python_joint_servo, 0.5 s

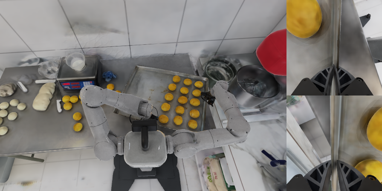R joints -111 14 93 -85 -45 -58 25, 411 -516 89, 22 2 -97, 33 94 9, 8. L joints 135 77 -149 -129 -101 42 -12, 209 -35 112, 0 -15 -99, -96 29 -5, 7. Camera -164 -6 1200, 49 1 -87, -3 -100 -2
right.servo_j([-1.933, 0.237, 1.624, -1.481, -0.781, -1.013, 0.441])
right.gripper.move(0.008)
left.servo_j([2.349, 1.342, -2.595, -2.257, -1.757, 0.729, -0.206])
left.gripper.move(0.007)

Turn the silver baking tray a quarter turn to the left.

right.servo_j([-2.230, 0.443, 1.749, -1.316, -0.920, -0.971, 0.058])
right.gripper.move(0.000)
left.servo_j([2.313, 1.448, -2.628, -2.232, -1.988, 0.701, -0.077])
left.gripper.move(0.000)
